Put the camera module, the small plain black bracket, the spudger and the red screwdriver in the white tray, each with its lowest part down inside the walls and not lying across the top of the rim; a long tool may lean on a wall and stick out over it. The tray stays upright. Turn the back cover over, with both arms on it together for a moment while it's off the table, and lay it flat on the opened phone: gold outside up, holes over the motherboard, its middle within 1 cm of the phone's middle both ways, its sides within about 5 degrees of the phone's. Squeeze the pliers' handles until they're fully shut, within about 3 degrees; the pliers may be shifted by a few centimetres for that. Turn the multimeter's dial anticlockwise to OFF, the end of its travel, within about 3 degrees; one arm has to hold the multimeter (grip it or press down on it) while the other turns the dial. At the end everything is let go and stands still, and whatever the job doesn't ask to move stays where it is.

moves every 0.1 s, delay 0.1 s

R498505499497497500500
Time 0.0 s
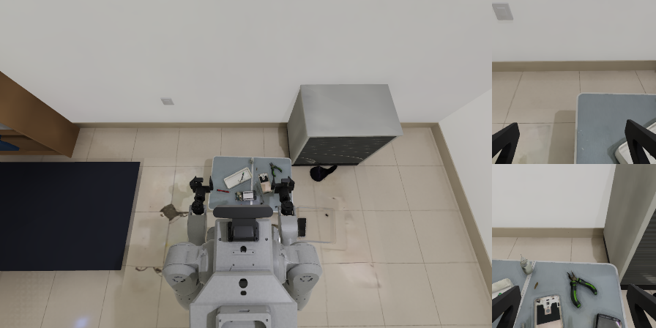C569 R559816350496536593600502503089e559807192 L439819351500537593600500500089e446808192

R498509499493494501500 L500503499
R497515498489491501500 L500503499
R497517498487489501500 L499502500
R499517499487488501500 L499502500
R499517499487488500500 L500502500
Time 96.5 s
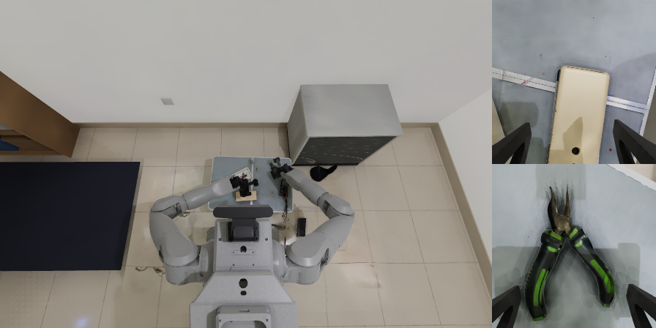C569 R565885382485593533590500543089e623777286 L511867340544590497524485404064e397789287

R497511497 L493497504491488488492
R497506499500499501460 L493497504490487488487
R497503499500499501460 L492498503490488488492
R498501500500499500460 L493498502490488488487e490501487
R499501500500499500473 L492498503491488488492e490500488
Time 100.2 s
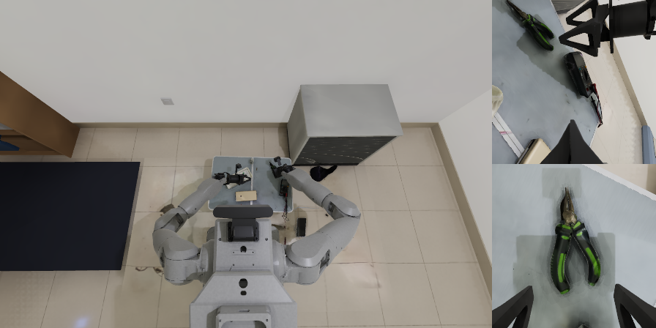C569 R565872381486593535593500537065e629773282 L516855358593536510536419454000e404801271

R507498477498511501494 L523504511500503501500
R507504474498511501493 L529498510501503500500
R507502476499516502493 L533500509501504499500
R506502481499512502500 L525503508
R506502481499510502494 L529502505
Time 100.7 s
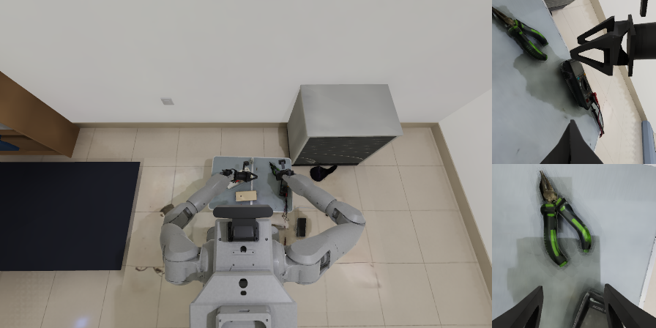C569 R567871370491593535599505513051e633773274 L529859363593537505535419452000e415803278

R508499482500513501493 L533503504500502500500
R509499483499513501500 L530506504
R506501480499512502493 L535504502
R507501480499514502493 L537505501500502499500
R506500480499513502500 L535507501
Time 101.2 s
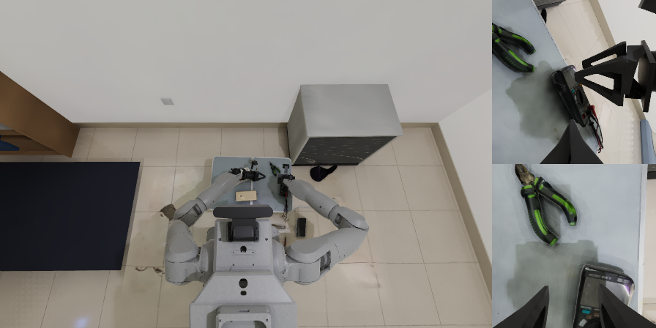C569 R570871363496593537599507491037e635773268 L543862364593537503534419452000e428804283

R507500481499513501493 L536507499
R508499481500514501493 L537507499
R507500482500513501500 L535507498
R507501480499512502494 L536507497
R508501479499514502493 L536508497
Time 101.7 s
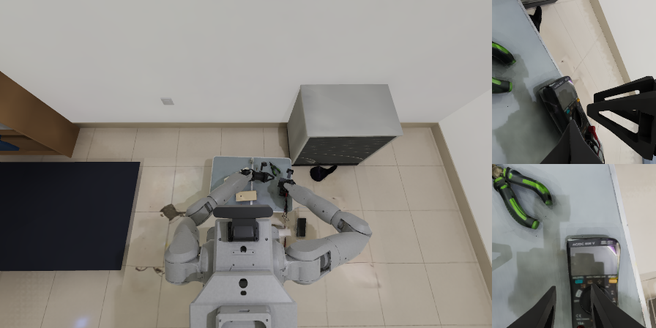C569 R573870354502593536594510468027e638773262 L559866363593537502533419452000e443804286

R507500481499513501500 L534507498e536499501
R506507486499509500500 L532506498e534498501
R503513491499505501500 L529505498
R501514494500503501500 L523506498
R501512496500503501500 L517505499
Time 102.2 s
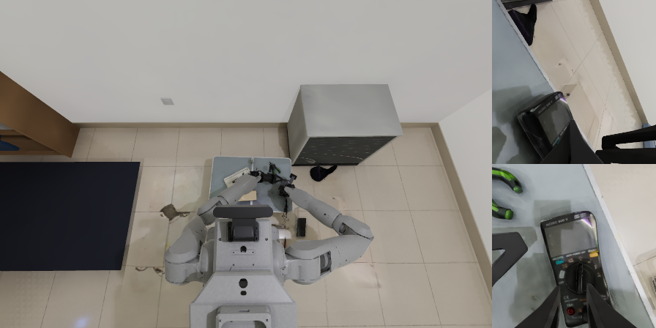C569 R576873348506594535588511454022e638773258 L573871361593537502533419453000e457803287

R500507498 L513504501
R499502500e501496506 L510504501
Re502494507 L508504500
R500498503 L507504500
R503495507 L507503500
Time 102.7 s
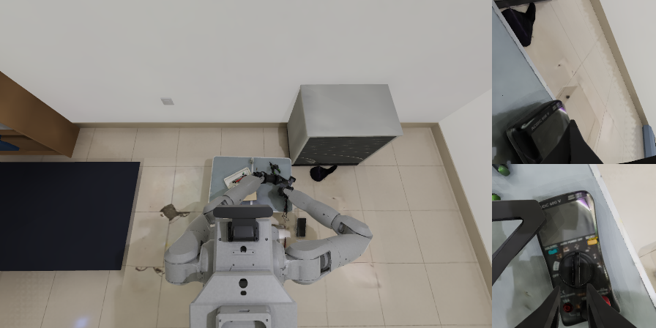C569 R574876345505594533588511453022e638774259 L578874361593537502533418453000e464802288

R503497505 L507503500
L507502501
L505501501
Re502496505 L502499501
Re502496505
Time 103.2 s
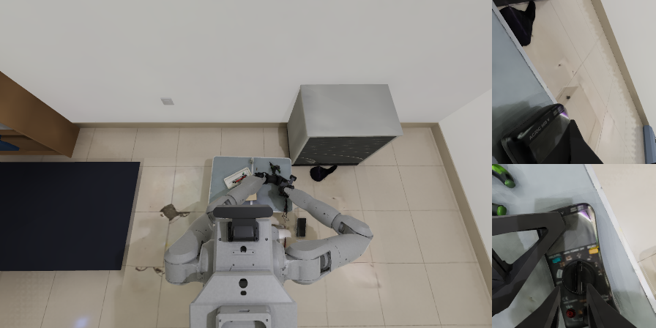C569 R575875347506594534588512453022e638773260 L580875361593537502533418453000e468801288

R501498502
R501498502
hold
R499502498
R499501499
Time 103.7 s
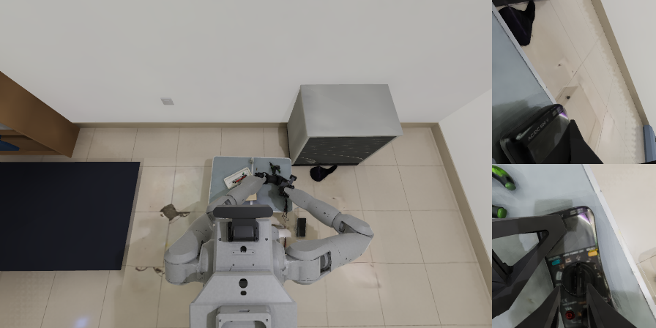C569 R575875348506594535588512453022e639772260 L580875361593537502533419452000e468801288

hold
hold
hold
L500503501
L500505502501500500500
L499506502
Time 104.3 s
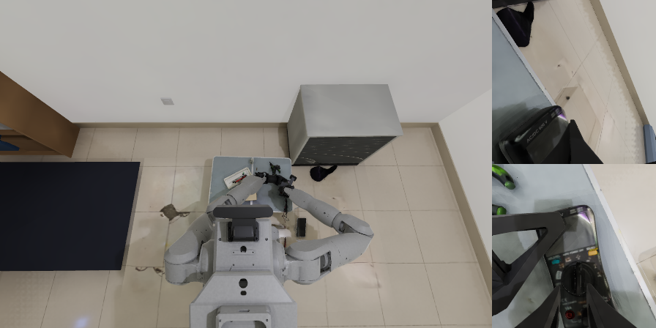C569 R575875348506594535588512453022e639772260 L580876361593537502533419452000e468800289

L500506501
L501505499
L500506499
L500505499
L499506499
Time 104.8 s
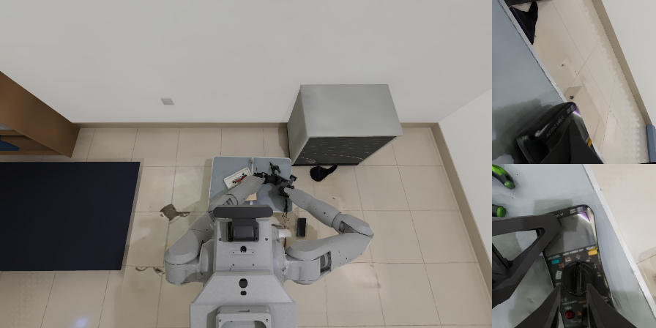C569 R575875347506594535588512453022e639772260 L578879362593537503533419451000e471799289

L499506499
L499506499
L498508499
L497511499
L496512499
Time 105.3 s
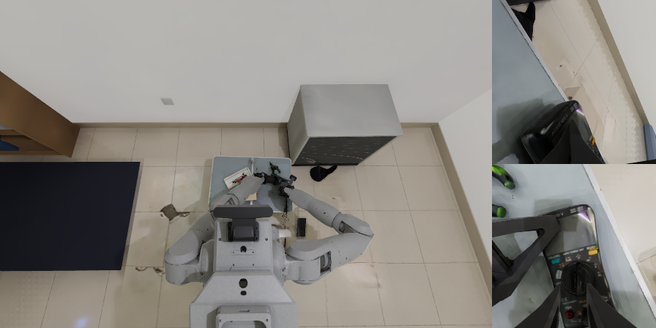C569 R575875348506594535588512453022e639772260 L578879362594533502530418451000e473798290

L500500500500500500500
L500500500
L498501499
L498503499
L497505498
